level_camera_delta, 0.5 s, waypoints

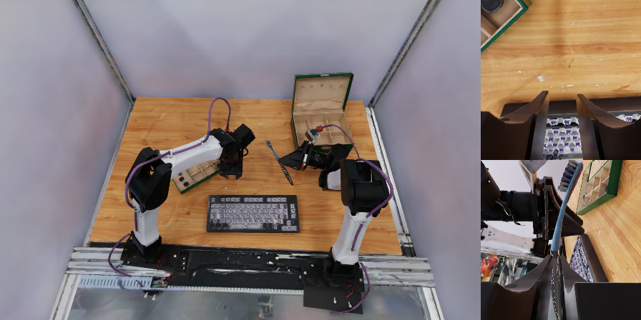R 130 820 487, -94 -2 33, 8 96 28, 9. L -53 885 458, 4 97 24, 100 -2 -7, 29. Camera 954, -2 86 51, 100 3 0

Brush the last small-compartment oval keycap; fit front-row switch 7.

R502500501500501500491 L457492557499447503499
